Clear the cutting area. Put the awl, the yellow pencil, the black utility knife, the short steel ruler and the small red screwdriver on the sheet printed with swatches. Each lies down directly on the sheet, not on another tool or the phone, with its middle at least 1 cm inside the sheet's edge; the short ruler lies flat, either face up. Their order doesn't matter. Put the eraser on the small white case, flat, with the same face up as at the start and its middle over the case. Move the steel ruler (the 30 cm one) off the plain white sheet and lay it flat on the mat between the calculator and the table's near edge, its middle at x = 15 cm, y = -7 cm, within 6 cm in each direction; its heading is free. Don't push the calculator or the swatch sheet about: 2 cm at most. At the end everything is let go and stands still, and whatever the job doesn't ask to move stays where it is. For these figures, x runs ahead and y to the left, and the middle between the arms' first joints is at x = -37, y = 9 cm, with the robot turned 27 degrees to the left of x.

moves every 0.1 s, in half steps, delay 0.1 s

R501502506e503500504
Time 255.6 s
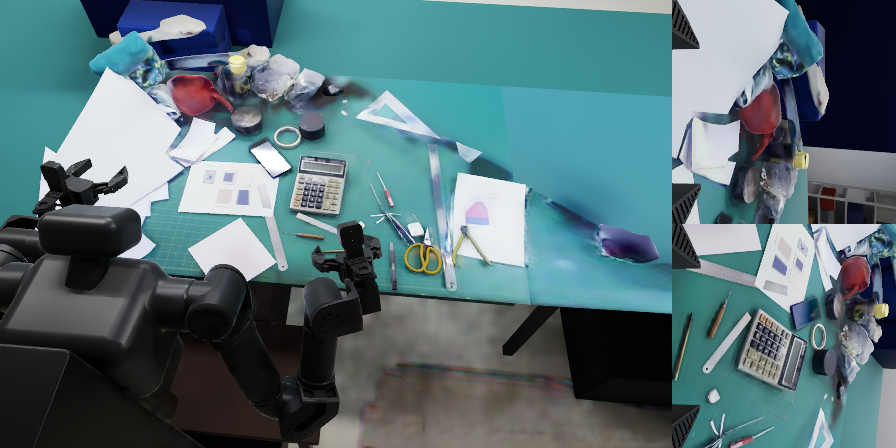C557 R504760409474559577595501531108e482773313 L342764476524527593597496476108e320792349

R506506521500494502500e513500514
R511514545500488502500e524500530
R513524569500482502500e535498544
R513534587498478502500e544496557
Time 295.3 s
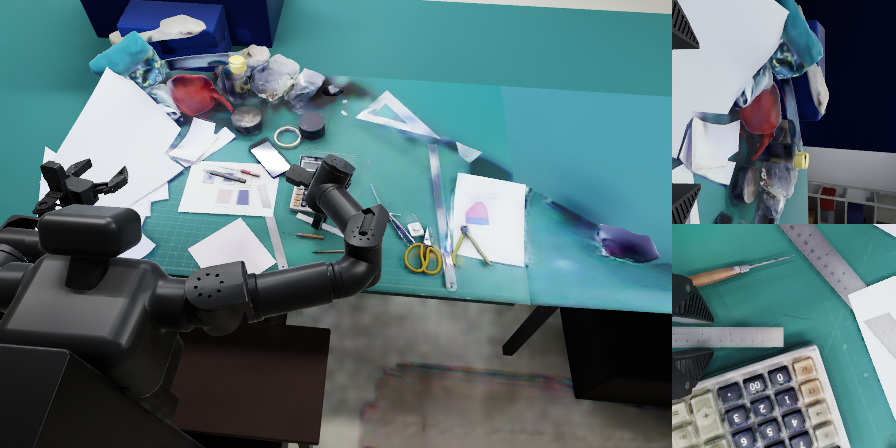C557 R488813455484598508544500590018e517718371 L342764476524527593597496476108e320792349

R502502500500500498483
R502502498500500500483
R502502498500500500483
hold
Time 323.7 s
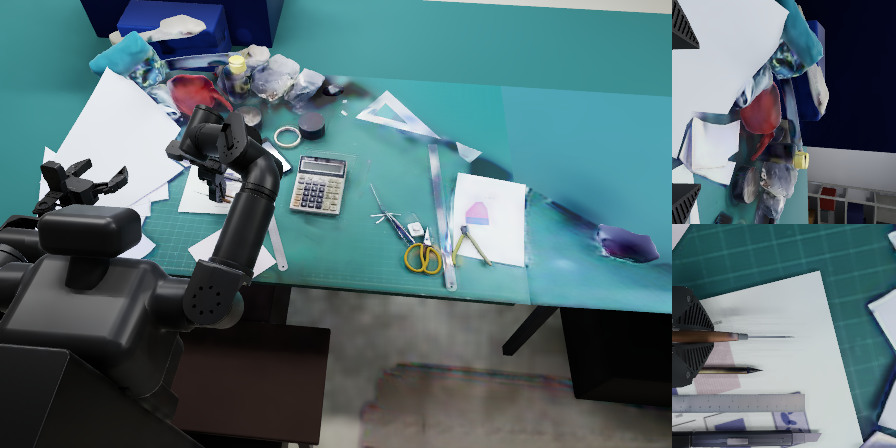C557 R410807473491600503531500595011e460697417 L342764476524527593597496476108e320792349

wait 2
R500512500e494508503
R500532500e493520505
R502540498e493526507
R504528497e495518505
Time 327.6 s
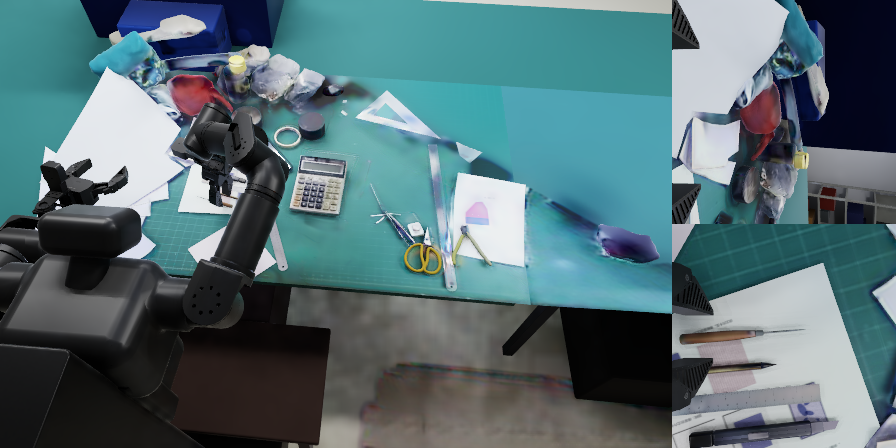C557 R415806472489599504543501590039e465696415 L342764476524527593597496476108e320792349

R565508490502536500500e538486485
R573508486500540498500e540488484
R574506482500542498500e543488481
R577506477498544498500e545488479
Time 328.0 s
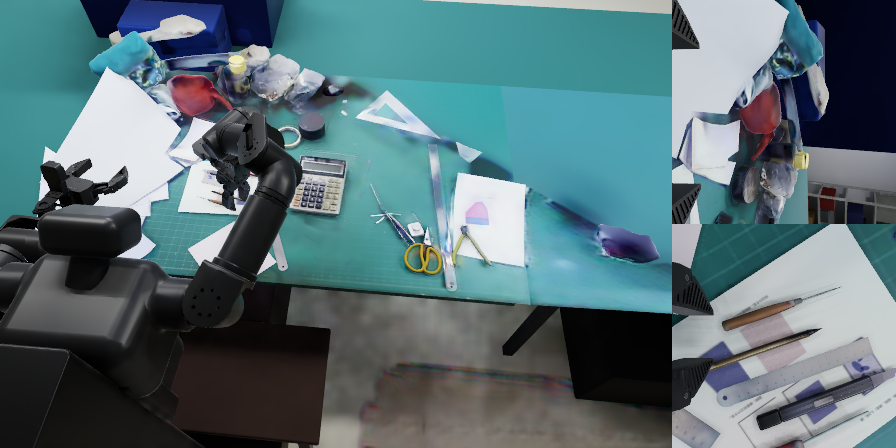C557 R428808468491599507567501574039e473694412 L342764476524527593597496476108e320792349

R578506471495544497500e544488477
R577504467495544495500e540488476
R570502462495542493500e538490476
R566502461493538493500e536492477
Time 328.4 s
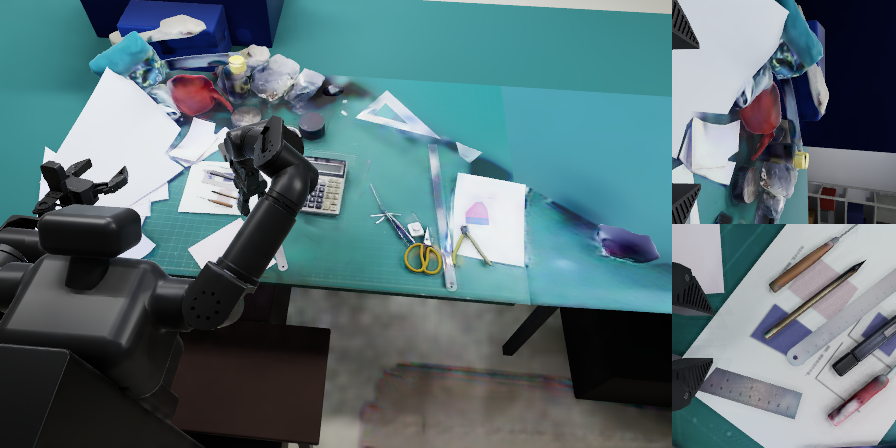C557 R442809461496600505587501550039e481692408 L342764476524527593597496476108e320792349

R556502463493532495500e531494480
R547500469493528495500e525494483
R534500475495520495500e518496486
R522500486497512496500e511498492
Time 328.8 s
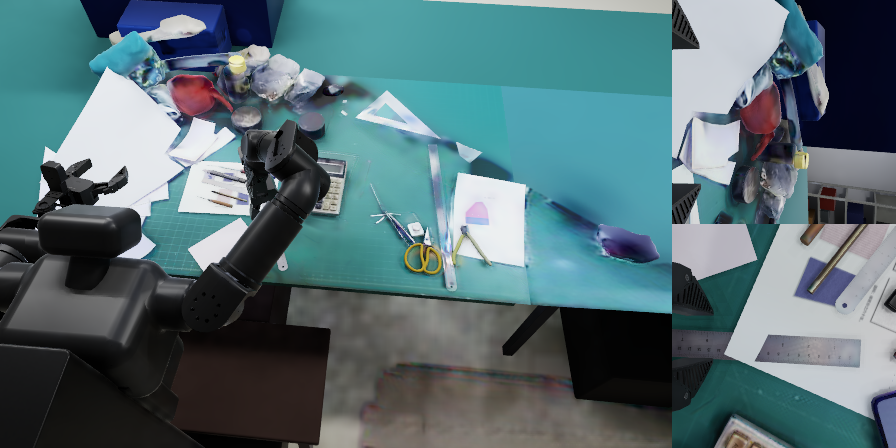C557 R451809455499600501595500532039e486691404 L342764476524527593597496476108e320792349

R511500494e506498497
R506500501
R504500501
R504500501
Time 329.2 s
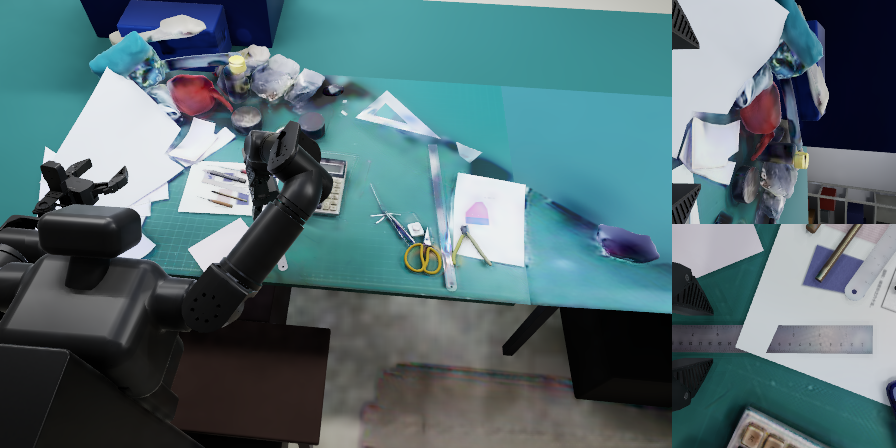C557 R452809454500600500595500530039e487691404 L342764476524527593597496476108e320792349

R504500501
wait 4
R500504500
R500508500
R500510500
R500510498
R500510500
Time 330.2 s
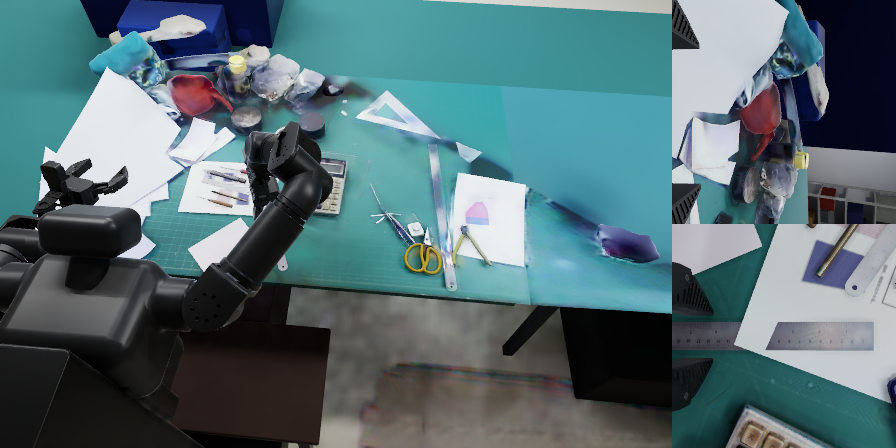C557 R453810454500600500596500529039e487691404 L342764476524527593597496476108e320792349

R500510500
R500508498
R500508498
R498508498
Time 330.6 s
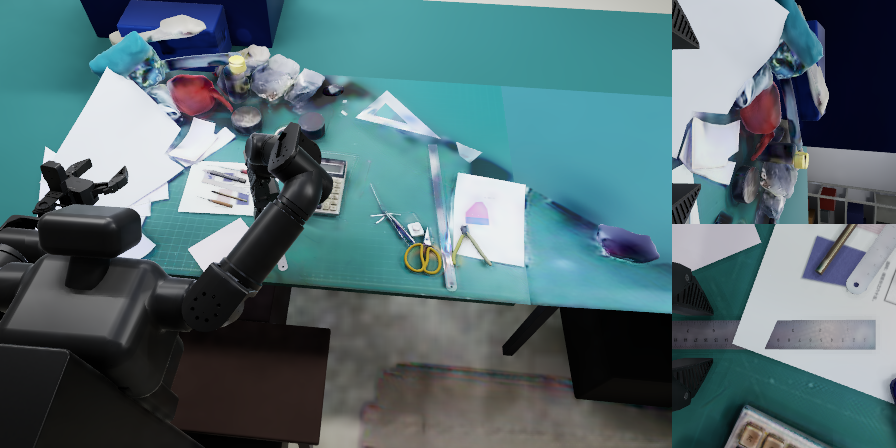C557 R453811454500600501596500529039e487692404 L342764476524527593597496476108e320792349

R498508498
R498506498
R500506500
R500506500
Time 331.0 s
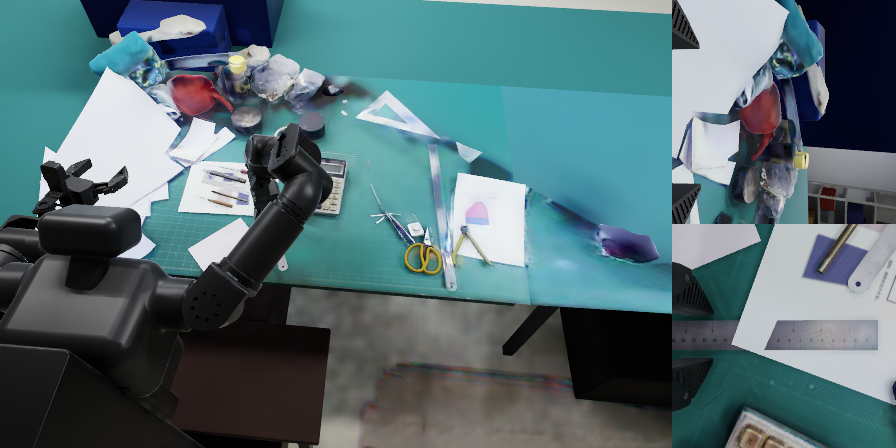C557 R453812454500600500596500529039e487693404 L342764476524527593597496476108e320792349

R498508500
R498508498
R498506498
R498506498
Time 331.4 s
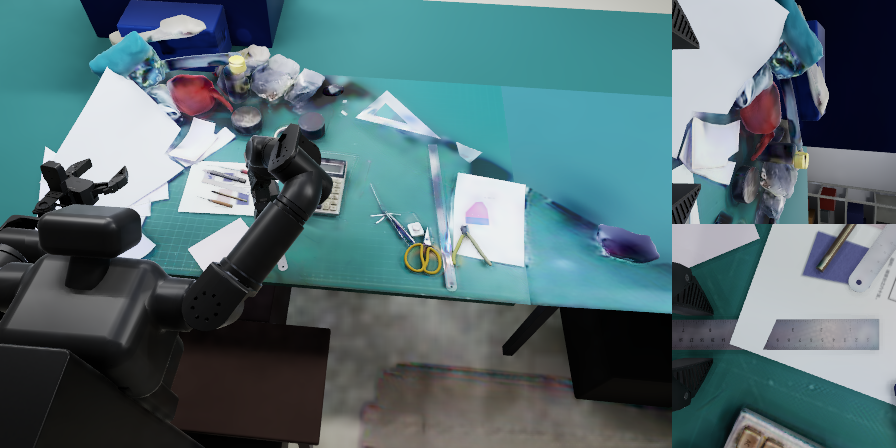C557 R453813454500600500596500529039e487693405 L342764476524527593597496476108e320792349

R500506498
R500504498
hold
hold
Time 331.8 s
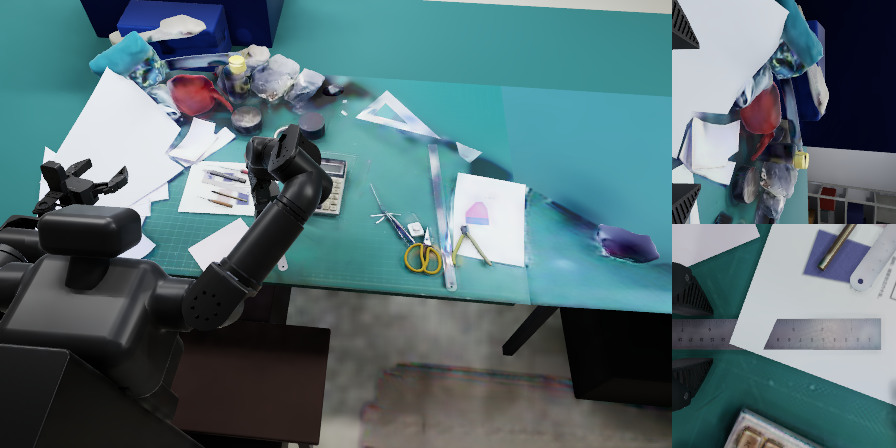C557 R453814454500600500596500529039e487693405 L342764476524527593597496476108e320792349

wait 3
R498500500500500500462
R498500500500500500462
R502502502500500498470
R504504499500500498474
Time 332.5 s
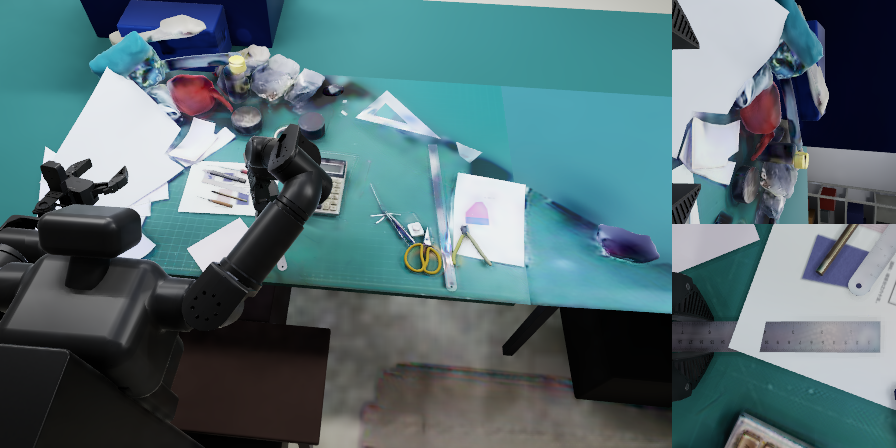C557 R452814454499600500596501529027e487693405 L342764476524527593597496476108e320792349

R504504499500500500474
R504502499500500500474
R504502499
R504504499
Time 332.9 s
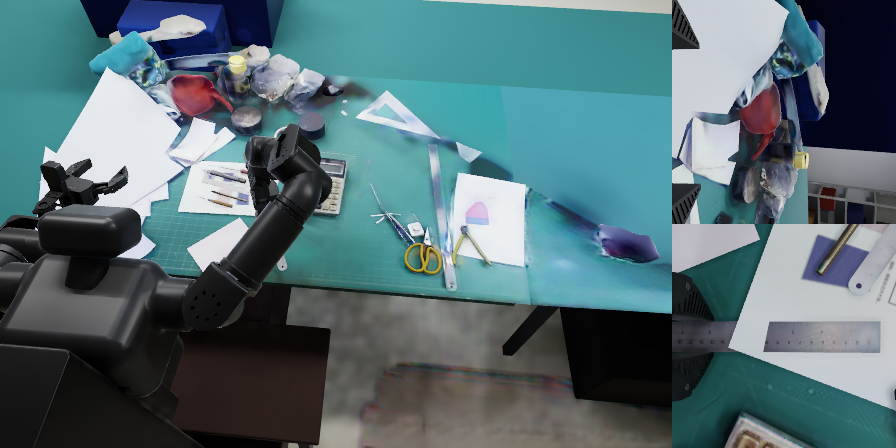C557 R452814454499600500596501530027e487693405 L342764476524527593597496476108e320792349

R504504499
R504502499
R504502499
R504502499
R504504499
R504504499
R504502499
R504502499
R504504499
R504504499
R504502499
R504490499
R504478499
R502470502
R499466504
R498472502
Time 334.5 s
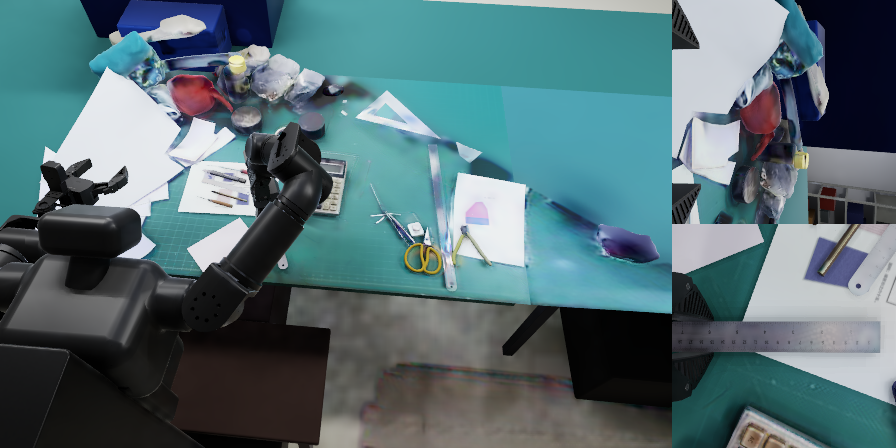C557 R453810454500600500596500530027e487692404 L342764476524527593597496476108e320792349

R498484502
R498494502
R498496500
R498496500
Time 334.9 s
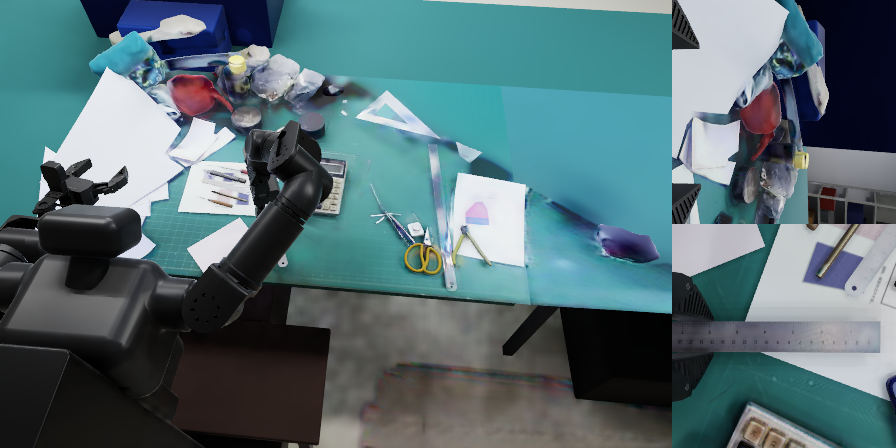C557 R453808454500600500596500530027e487690403 L342764476524527593597496476108e320792349

R498496500
R498496502
R498496502
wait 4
R502500500e502500498
R510500498502496500490e507498495
R522500496502492502490e516496487
R533500492502488502490e523496481
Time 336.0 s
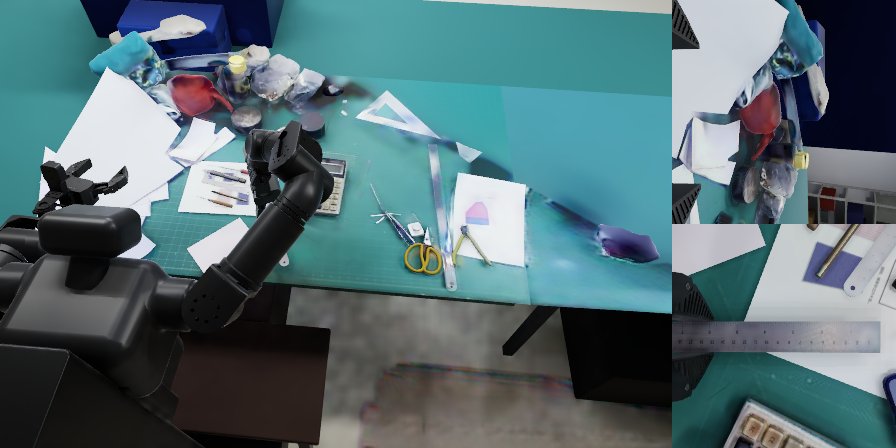C557 R454807454500600501595500532027e488690402 L342764476524527593597496476108e320792349

R545500489502486502490e530496476
R548500485502484502490e535496471
R555500479502482502490e538498466
R556500475500478502490e541500461
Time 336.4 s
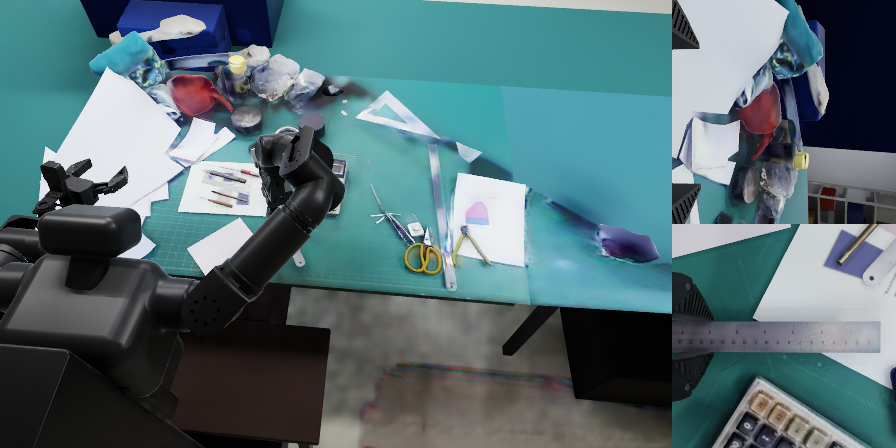C557 R463807453498600503591500542027e494689397 L342764476524527593597496476108e320792349

R559500470500478500490e543502457
R557502469500478500490e542504455
R556502465498476500490e542506453
R554502463498478500490e540508452
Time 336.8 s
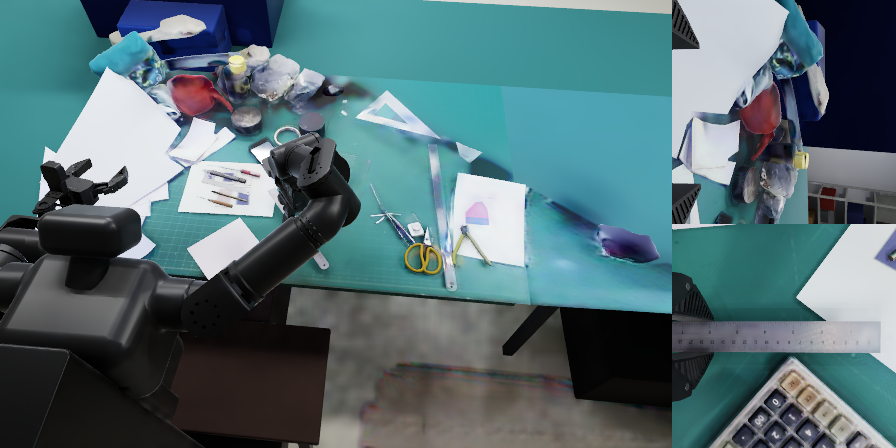C557 R474807447498600503582500557027e502690389 L342764476524527593597496476108e320792349

R552502464498480500490e537510450
R548502464498480498490e536514452
R543502467498482498490e532516455
R535502469496484499490e527516460
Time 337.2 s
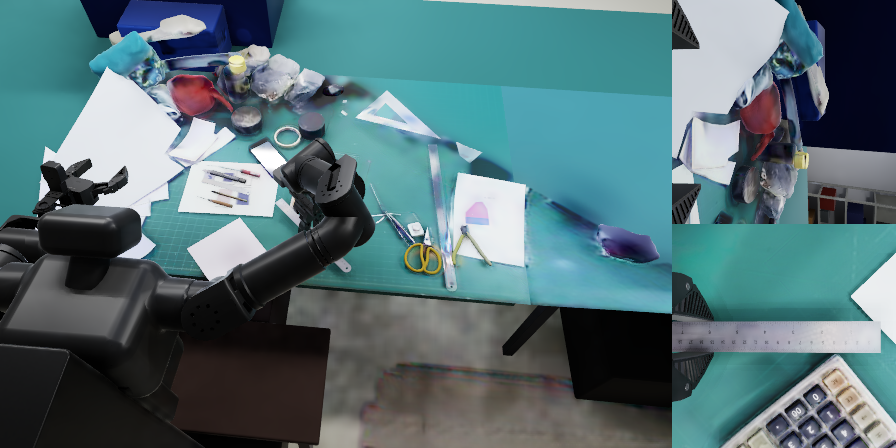C557 R485807441498600502572500569027e510692380 L342764476524527593597496476108e320792349

R531502472498486498490e523516463
R524500477498488498490e520514468
R519500480498490498490e515514475
R512502488500492500490e511510482
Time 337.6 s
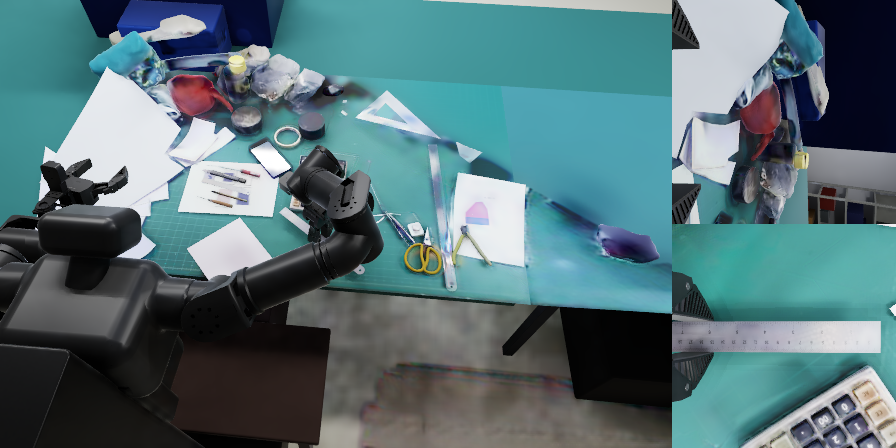C557 R492807436500600501564500577027e514695373 L342764476524527593597496476108e320792349

R504502489e506506489
R500502492e503504495
hold
hold
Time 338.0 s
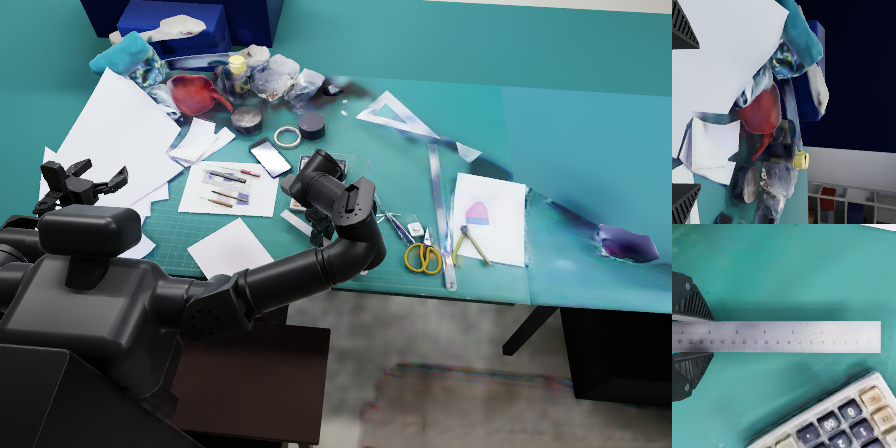C557 R492807435500600501563499578028e515696371 L342764476524527593597496476108e320792349

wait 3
R500514500e498502509
R500540500e496510519
R504548497e494514522
R503530493e496510513
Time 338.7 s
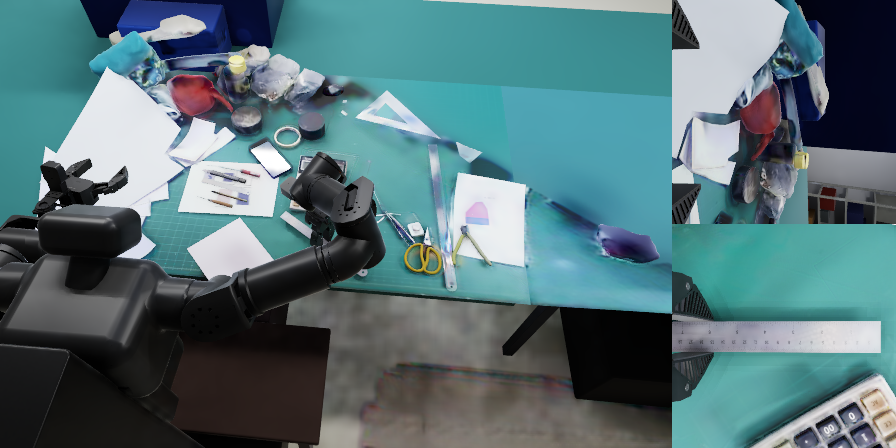C557 R492811435499600501563500578028e515697372 L342764476524527593597496476108e320792349

R502508498
hold
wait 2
R500500502500500498534
R500500502500500498534
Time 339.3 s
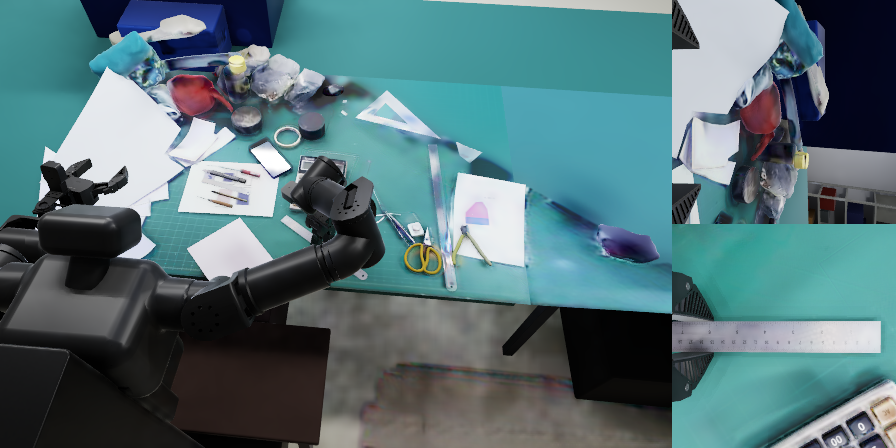C557 R492814435500600500563500578028e515698373 L342764476524527593597496476108e320792349

R500500502500500500531
R502500502500500500514
hold
hold
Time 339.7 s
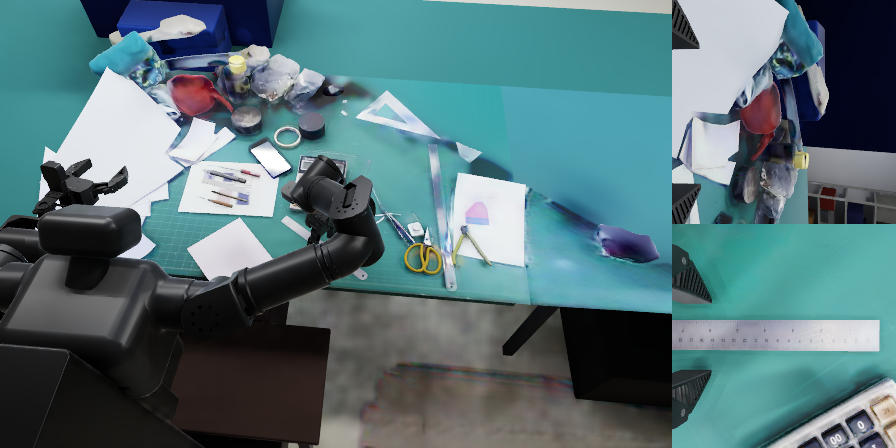C557 R492814435500600500563500578060e514697373 L342764476524527593597496476108e320792349

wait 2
R498488498
R500476498
R498470500
R500470502
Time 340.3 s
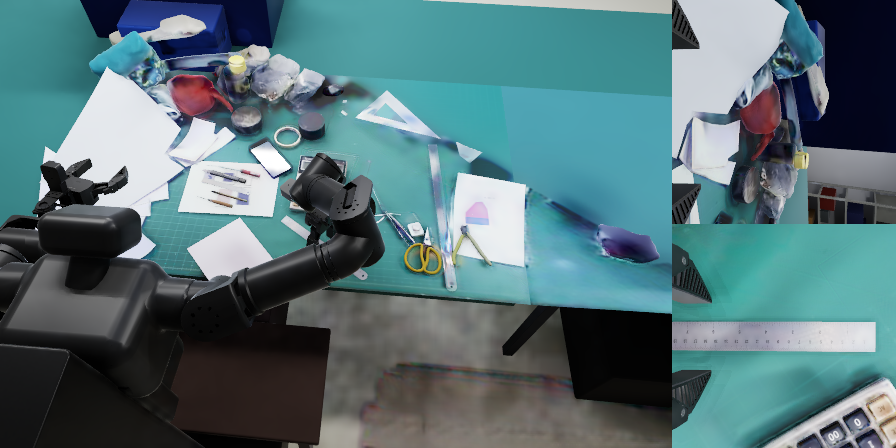C557 R492810435500600500563500578060e515696372 L342764476524527593597496476108e320792349

R500470500
R502482500
R500482500
R500476498
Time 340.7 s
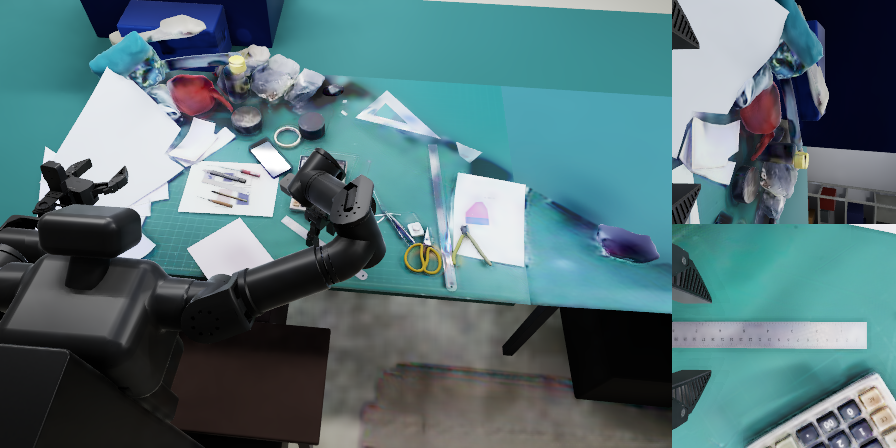C557 R492806435500600500563500578060e515694370 L342764476524527593597496476108e320792349

R500468502
R502468502
R502470500
R500482500
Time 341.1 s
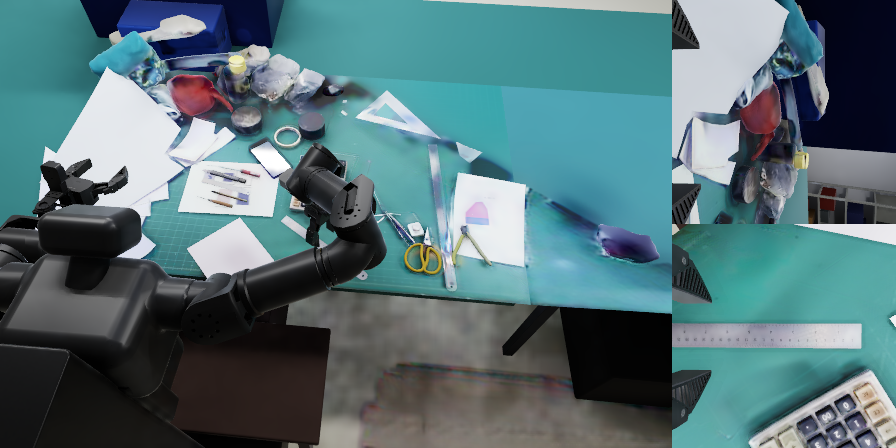C557 R492799435500600500563500578060e515693369 L342764476524527593597496476108e320792349

R500494500
hold
hold
hold
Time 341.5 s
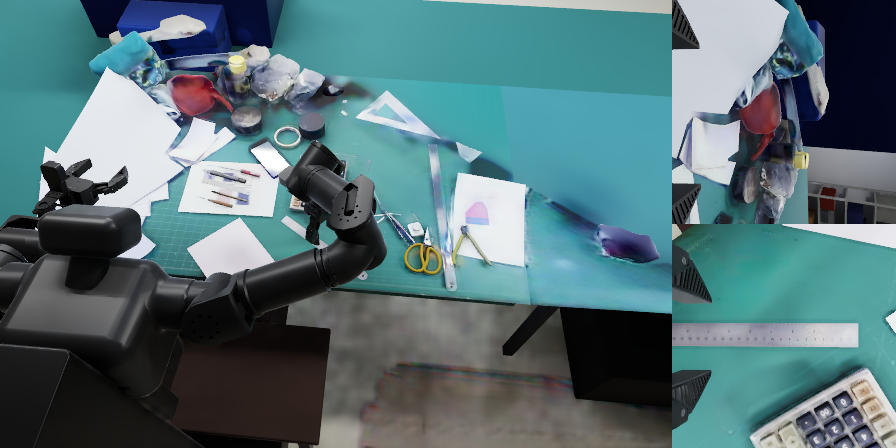C557 R492798435500600500563500578060e515692368 L342764476524527593597496476108e320792349

hold
hold
hold
hold
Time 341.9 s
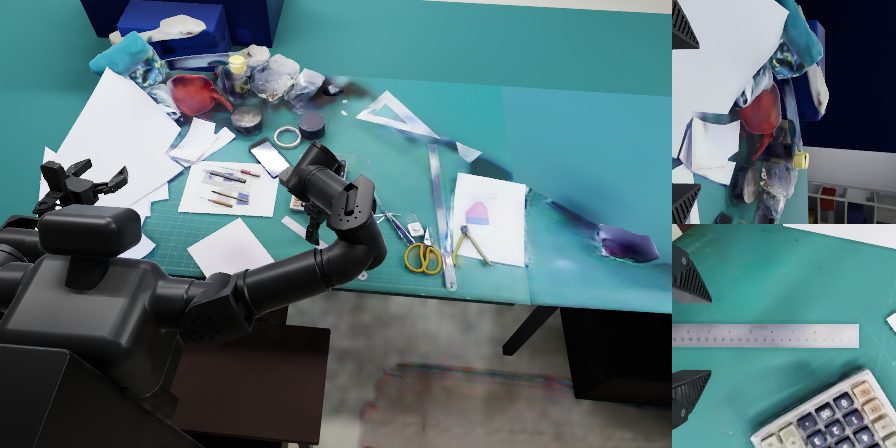C557 R492799435500600500563500578060e515692368 L342764476524527593597496476108e320792349

hold
hold
hold
hold
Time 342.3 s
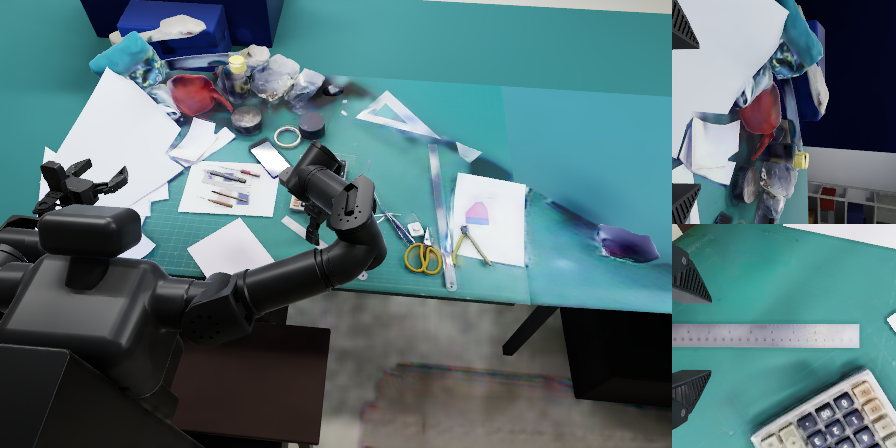C557 R492799435500600500563500578060e515692368 L342764476524527593597496476108e320792349

hold
hold
hold
hold
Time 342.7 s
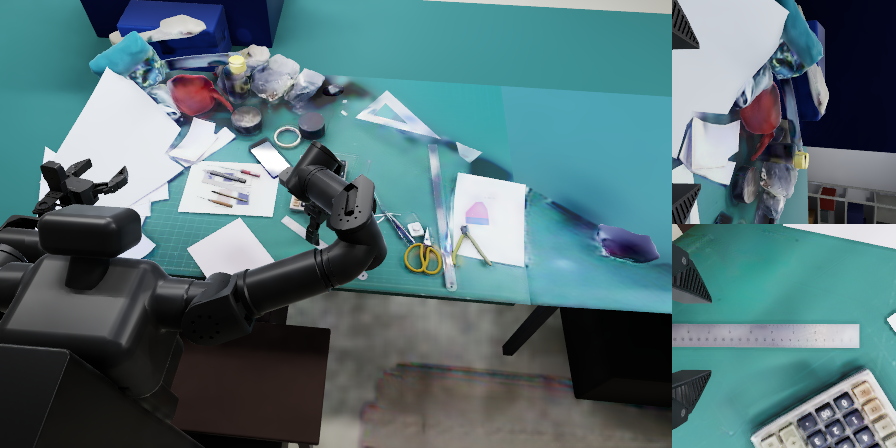C557 R492799435500600500563500578060e515692368 L342764476524527593597496476108e320792349

done
